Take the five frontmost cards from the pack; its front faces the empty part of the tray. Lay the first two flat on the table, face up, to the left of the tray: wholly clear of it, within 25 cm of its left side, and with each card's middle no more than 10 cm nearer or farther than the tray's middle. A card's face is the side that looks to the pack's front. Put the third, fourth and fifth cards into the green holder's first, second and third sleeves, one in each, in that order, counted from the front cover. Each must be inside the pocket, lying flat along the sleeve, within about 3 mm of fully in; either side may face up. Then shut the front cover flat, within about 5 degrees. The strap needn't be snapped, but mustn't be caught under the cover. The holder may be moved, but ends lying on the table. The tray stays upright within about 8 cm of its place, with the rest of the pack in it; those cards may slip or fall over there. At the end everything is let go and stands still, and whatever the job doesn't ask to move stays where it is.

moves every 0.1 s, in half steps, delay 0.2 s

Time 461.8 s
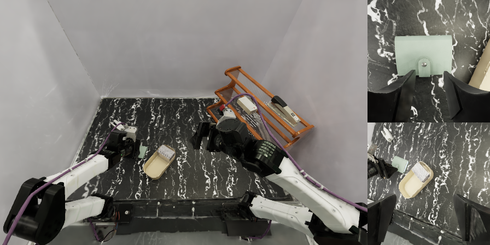C553 R519634331460549577588543518092 L432692345511575565598502482043

L495492512
L497494510
L498496506
L498498504
L500498502
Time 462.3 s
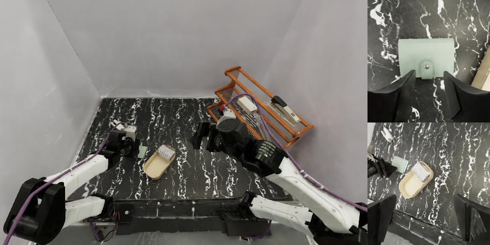C553 R519634331460549577588543518092 L431691347510573567598503482043

L500500500
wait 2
L503504508504502500493
L503508516508504499493
L501522516506504500491
L499532510504504500495
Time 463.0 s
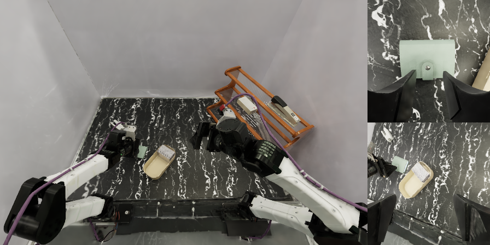C553 R519634331460549577588543518092 L431691347510573568598503483039

L498536500
L500532496500502498500
L502518496500502498488
L504510498500502498488
L504504496500502498481
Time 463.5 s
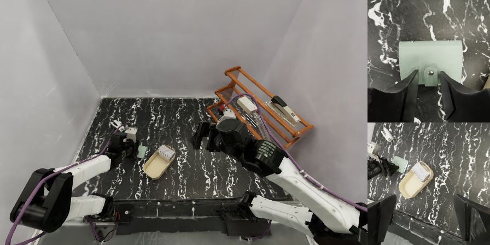C553 R519634331460549577588543518092 L430697348509573568598505483029

L504506496500502498488
L504506496500502498489
L504506496500502498489
L504504496
L504504494
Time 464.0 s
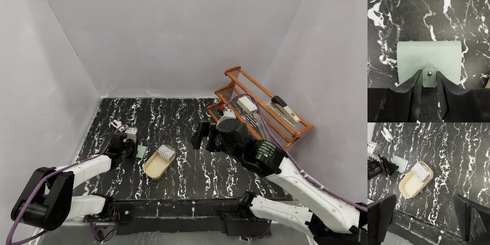C553 R519634331460549577588543518092 L430697349509573568598504483021

L504504494
L503506492496502498490
L501508490
L501500488494502500490
L501492486492502501490
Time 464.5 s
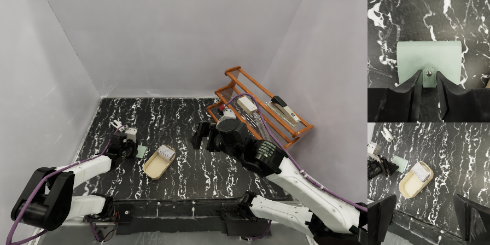C553 R519634331460549577588543518092 L430698349509572569598504483021

L501470488494502498490
L501450490
L504438498498502498490
L505430510
L505448508
L502466504
L502478500
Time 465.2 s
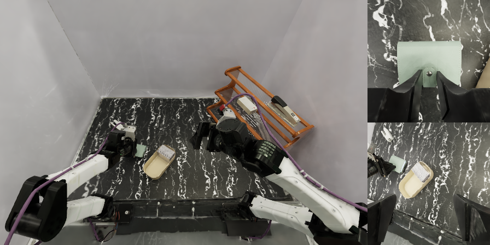C553 R519634331460549577588543518092 L430692348510573568598504482021

L502478504
L503474508
L503472510
L503474510506500500490
L503480508
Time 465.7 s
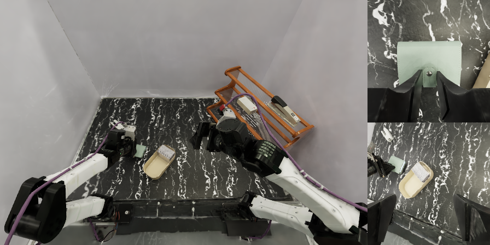C553 R519634331460549577588543518092 L430691347510575566598504482021

L502492502
hold
hold
hold
hold
